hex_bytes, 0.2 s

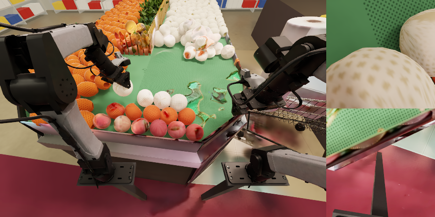R 280 376 288, -4 98 19, 98 1 18, 94. L -209 398 474, 27 95 12, 85 -18 -49, 84. Camera 511, -3 78 63, 100 4 0

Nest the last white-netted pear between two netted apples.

8008008008008008000007DD7E585D8008008002A6
